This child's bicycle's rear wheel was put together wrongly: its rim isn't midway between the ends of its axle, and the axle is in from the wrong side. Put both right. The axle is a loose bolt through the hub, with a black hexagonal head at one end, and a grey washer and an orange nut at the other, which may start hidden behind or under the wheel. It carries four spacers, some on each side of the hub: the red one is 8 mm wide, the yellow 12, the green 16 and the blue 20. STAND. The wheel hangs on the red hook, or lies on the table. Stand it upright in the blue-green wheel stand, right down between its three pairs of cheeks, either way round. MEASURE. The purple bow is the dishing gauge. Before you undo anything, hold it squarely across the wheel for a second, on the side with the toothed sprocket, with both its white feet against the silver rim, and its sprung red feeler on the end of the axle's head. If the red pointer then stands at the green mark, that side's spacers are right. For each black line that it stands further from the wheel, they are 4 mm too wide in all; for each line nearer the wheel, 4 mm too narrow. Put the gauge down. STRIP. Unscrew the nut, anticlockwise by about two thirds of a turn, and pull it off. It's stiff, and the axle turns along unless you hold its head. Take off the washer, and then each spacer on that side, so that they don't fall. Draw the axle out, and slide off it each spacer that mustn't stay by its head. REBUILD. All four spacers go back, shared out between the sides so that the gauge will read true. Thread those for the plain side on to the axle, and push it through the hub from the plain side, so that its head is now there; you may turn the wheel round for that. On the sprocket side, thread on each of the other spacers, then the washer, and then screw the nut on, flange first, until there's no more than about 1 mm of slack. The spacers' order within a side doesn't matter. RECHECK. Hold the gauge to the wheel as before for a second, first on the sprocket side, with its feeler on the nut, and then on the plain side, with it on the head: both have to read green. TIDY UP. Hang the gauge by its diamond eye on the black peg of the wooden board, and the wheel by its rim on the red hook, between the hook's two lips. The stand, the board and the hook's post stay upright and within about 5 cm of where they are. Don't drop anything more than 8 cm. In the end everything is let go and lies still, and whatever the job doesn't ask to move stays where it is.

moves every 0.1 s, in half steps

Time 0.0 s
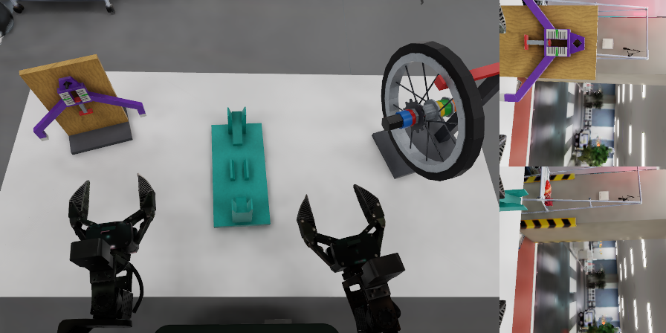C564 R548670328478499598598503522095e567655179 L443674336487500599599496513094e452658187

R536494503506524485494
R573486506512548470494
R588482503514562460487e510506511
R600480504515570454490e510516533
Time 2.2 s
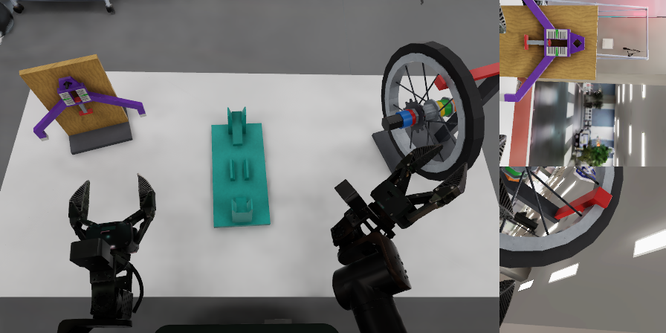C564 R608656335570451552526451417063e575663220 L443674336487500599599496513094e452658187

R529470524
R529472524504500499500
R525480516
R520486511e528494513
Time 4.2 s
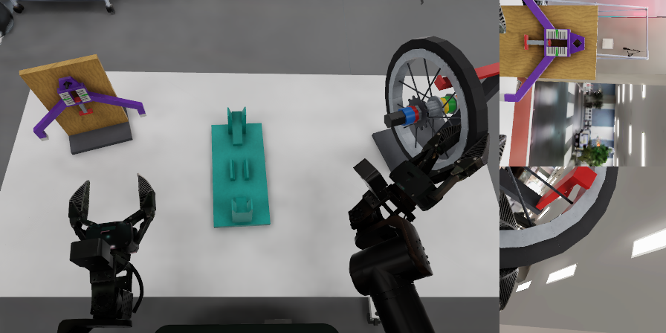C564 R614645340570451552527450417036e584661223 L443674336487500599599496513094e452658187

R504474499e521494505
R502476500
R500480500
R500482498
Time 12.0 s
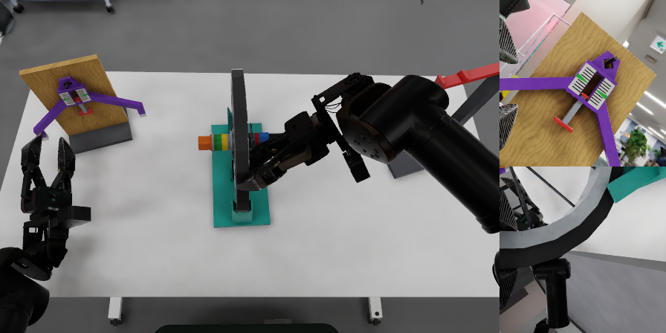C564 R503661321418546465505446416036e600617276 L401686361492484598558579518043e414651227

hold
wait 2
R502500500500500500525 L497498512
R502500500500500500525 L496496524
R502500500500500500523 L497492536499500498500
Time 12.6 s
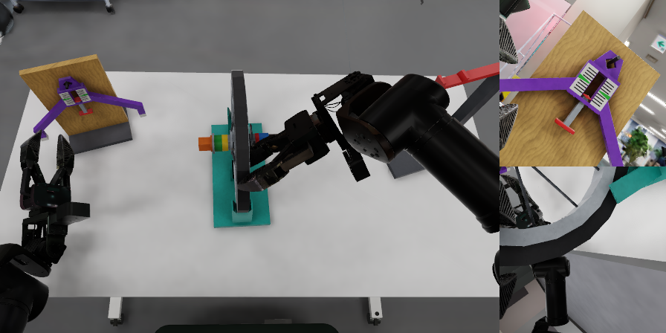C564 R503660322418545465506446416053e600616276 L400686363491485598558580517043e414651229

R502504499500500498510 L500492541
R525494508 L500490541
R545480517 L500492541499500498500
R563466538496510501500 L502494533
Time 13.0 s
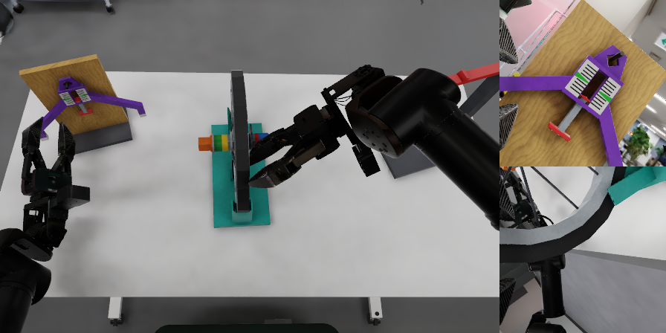C564 R509657323418545465505445416059e602615275 L399685371491486599559579516043e416651235

R569460548491518504500 L500494525
R567456572479544509508 L501496515500500500460
R560452589468566513508 L502498507500500500460
R559452595463572516514 L503500503500500500466
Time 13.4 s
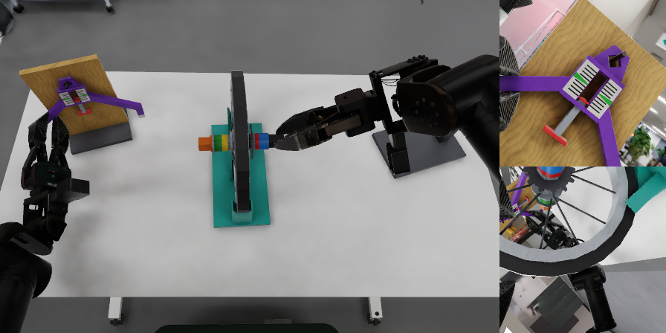C564 R519649336408537484486434426064e607613273 L399685373491486599559579516015e417650238

R559452595463572516510 L505500503500500500485
R566450582463572516509e534526461 L505500503500500500485
R577450571465572518505e542536445 L506498501500500500485
R590456528468566515500 L504498501
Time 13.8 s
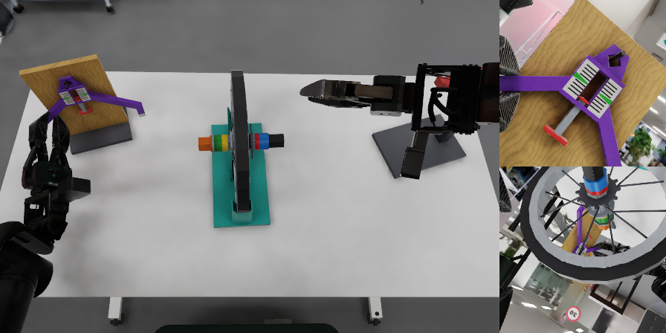C564 R530638353407527523465417457075e613617266 L399685373490486599559579517016e417650238

R569474496477544509500
R579474470475546510500e567534389
R586466451472552512500
R593468430471552509500
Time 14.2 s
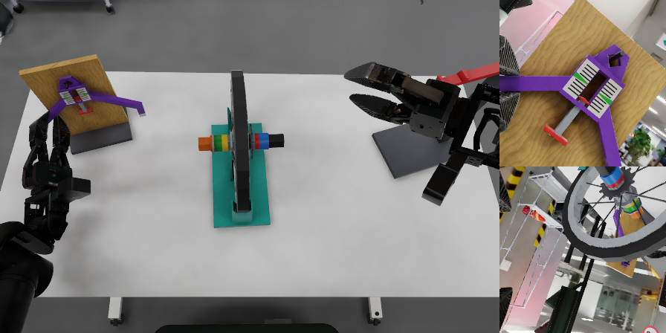C564 R549626350421525555464407491076e628623242 L399684373490486599559579517016e417650238

R567482436476538504500
R545494451483526502500
R521502474490512500500
R505508487
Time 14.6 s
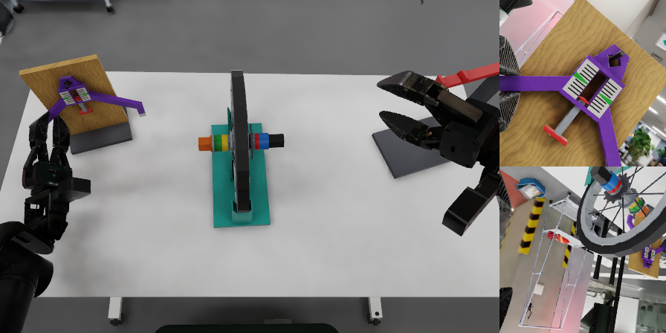C564 R557623343430530565465406505076e636617225 L399684373490486599559579517016e417650238

R501506496
R500504498
hold
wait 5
L504494491
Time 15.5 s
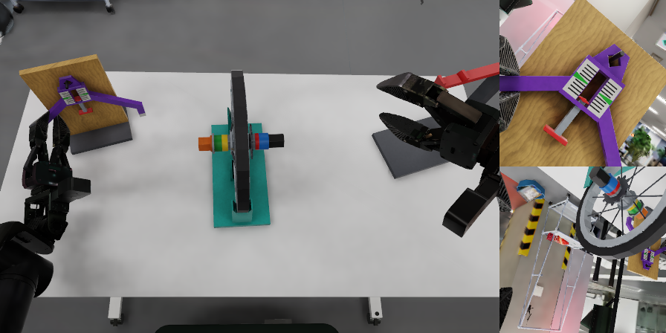C564 R557624342430530564465407506076e636616225 L399684373490486599559579517016e417650238

L506488483
L512490458
L518492436
L524460444499502504490
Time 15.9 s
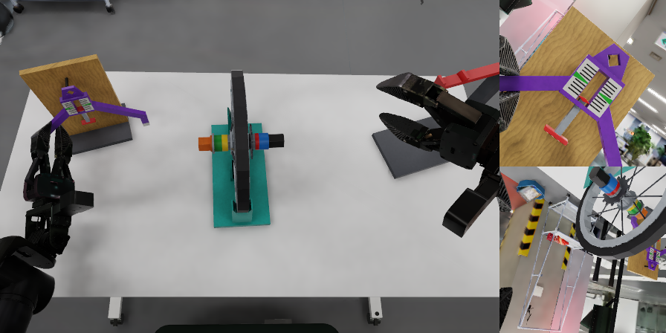C564 R557624342430531564465407506076e636616225 L403683366491487599559579516016e414651227

L525422465500502508490
L526376494501502511490
L528366511499504512490
L530352520503504513490
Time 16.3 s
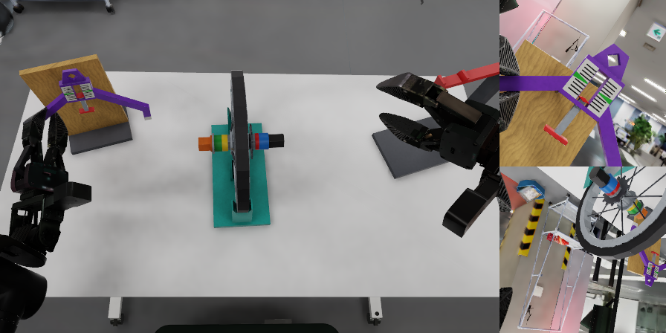C564 R557624342430531564465407506076e636616225 L409662364494490599552584512016e406647216

L528354519503504513490
L530356520501504513490
L528354519501504515490
L539354518502504515490e481480528
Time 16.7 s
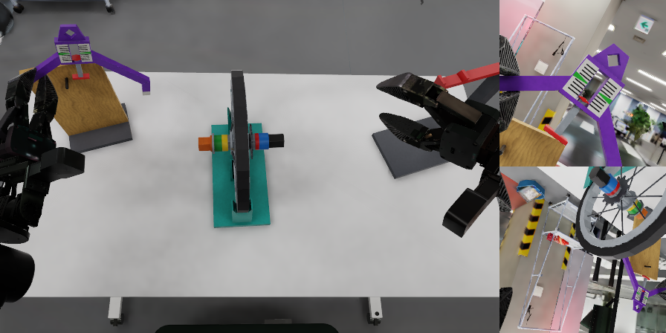C564 R557624342430531564465407506076e636616225 L415637367497492600544589508016e401641218

L546354515502504517490e484480539
L563364511502504517490
L576366508502506519490
L597386501499508520490
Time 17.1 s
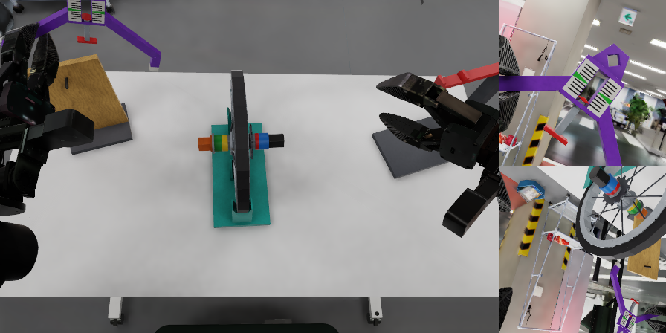C564 R557624342430531564465407506076e636616225 L427614369501495600532595505016e398636228

L604392497501506523490
L617410492500508525490
L624416489498508524490
L627424488498508524490
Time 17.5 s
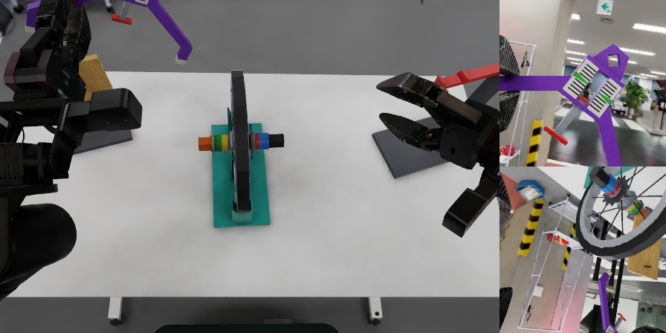C564 R557624342430531564465407506076e636616225 L449598368505499600515599500016e399630245

L628420488499510522490
L626426490499510522490
L622422489499508522490
L622426491498506524490
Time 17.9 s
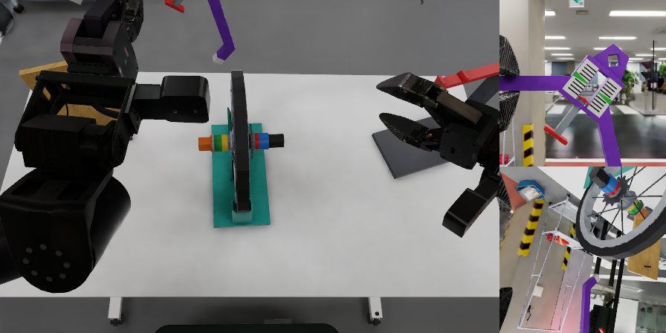C564 R557624342430531564465407506076e636616225 L473586365510504599498600496016e409622265

L622422491500506525490
L624430491498508524490
L622434489498508524490
L622466481497508528490
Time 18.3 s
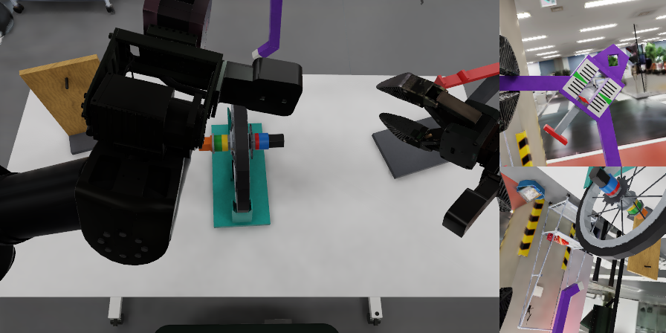C564 R557624342430531564465407506076e636616225 L495576363513509599482598493016e423613280

L622498472497506530490
L600554469495506528490e564512518
L578586468496508526490e543540500
L553622470492506523490
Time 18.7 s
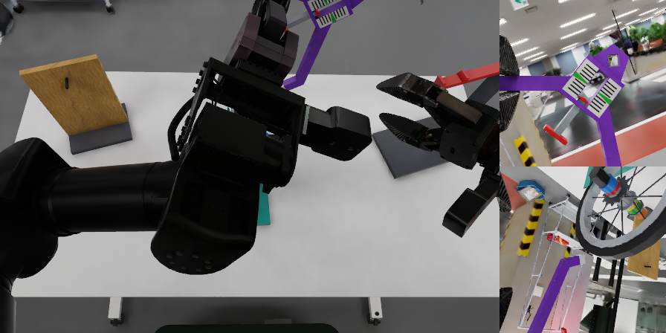C564 R557624342430531564465407506076e636616225 L516586356515515598461592492016e436615285

L545626468495504519490
L541632467496504517490
L541634469494504517490
L530604477495504513490e514560468
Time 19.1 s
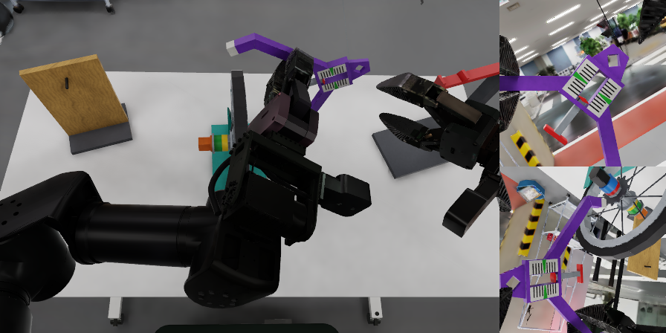C564 R557624342430531564465407506076e636616225 L524611349516520597450586491016e439626280

L523574483495504511490e511550472
L508536494
L500510500
L499496504
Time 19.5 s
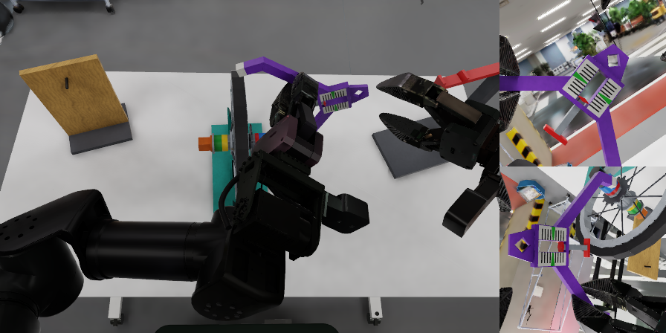C564 R557624342430531564465407506076e636616225 L526618347516522596447584489016e441631277

L499496504
L499496504
L499496504
L498496501
L500498502
hold
R488506505
R477512511500500502500
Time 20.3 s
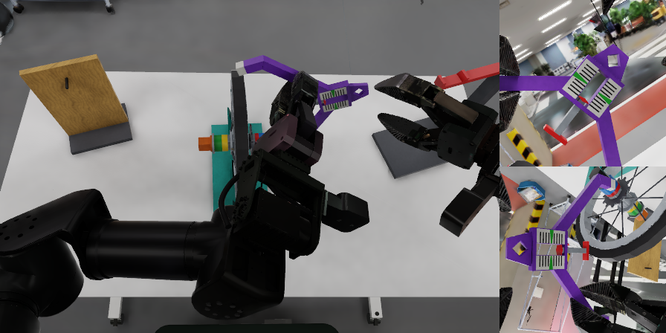C564 R556625343430531564465407506076e636618226 L526618347516522596447584490016e441631277

R464512514
R461512517501500504500
R458512519
R458514519
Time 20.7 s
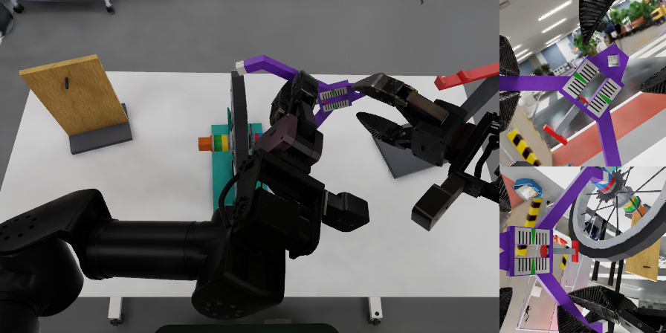C564 R549629346430530564466406506076e632623230 L526618348516522596447584490016e441631277

R468510515499500504500
R477506511
R490502508500500502460
R497500503500500500460
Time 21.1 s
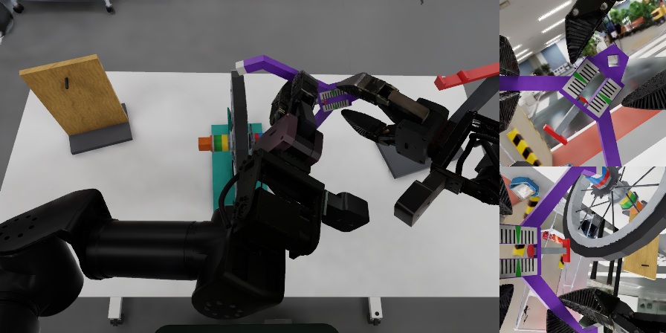C564 R545630348429529564467406507062e630626233 L526618348516522596447584490016e441631277

R501498502502502500460
R501498502500502500460
R501500502500500500460
R501500502500500500460
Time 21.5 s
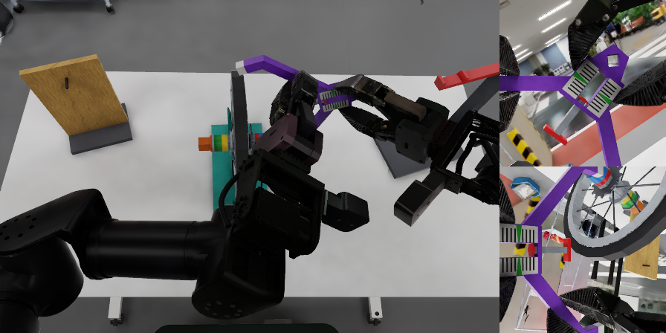C564 R545630348429529564467406507054e630626233 L526618348516522596447584490016e440631277

hold
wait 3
L498500500500500498527
L499500498500500498527
L500502498500500500524
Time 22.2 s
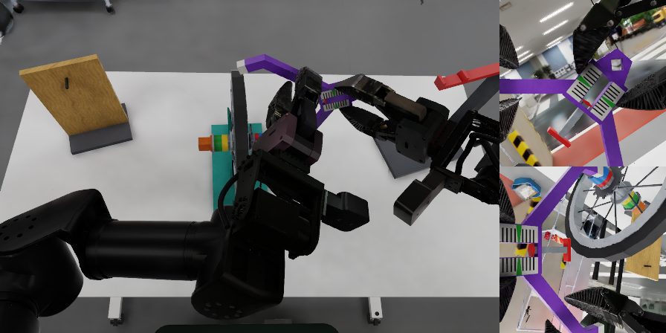C564 R545630348430529565467406507054e630627233 L526617348516521596448585491032e440631277

R499498498 L500506498500500502510
R499498498 L495500470
R499498498 L490494440498500500500
R505536503490502508490 L471504441485500468500e488550458
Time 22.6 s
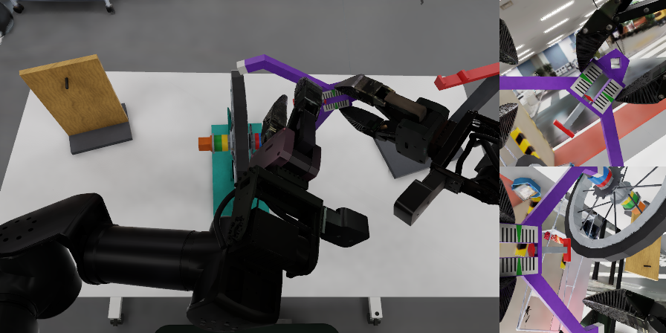C564 R545631348430529565467406507054e630627233 L525616342515521596447584490041e440632277

R512576509480504514490 L448516458472498439500e479570433
R518618513470506520490 L426530482461494423505
R519628515468508521490 L425530496461492416505
R521636515466508521490 L423530502461492414506
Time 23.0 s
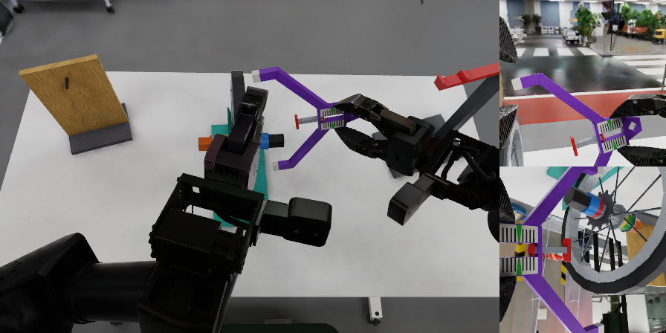C564 R549653351428532562481406527054e625632233 L512622337530534589503593464045e434645262

R521632515466508522490 L423528502463492415500e457546413
R512620517470508521490 L419526501463490417500e475564383
R502608517473508518490 L415528502461490414500
R485560509485504511490 L419530505461488414500
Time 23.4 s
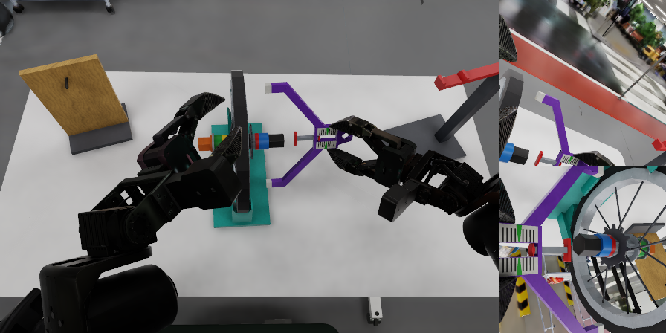C564 R551675353427534559495411546054e619638236 L501628337549535580551563441047e432655241

R477518503 L416538508460484412500e595566358
R484496500 L419554511460482412500
R490498498 L431566512459486414500
R496502499 L444580511457488415500e561508437
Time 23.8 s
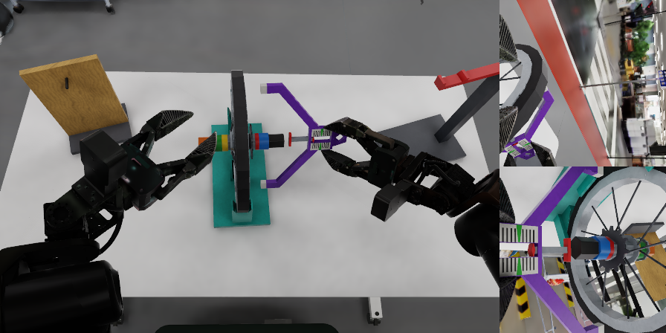C564 R548676354427534559496412547054e618640237 L491636337562523575575511435047e452664221

L452584511457488415500e500500449
L457598508454488412500
L457610508451488406500
L461618509450488403500e485496453
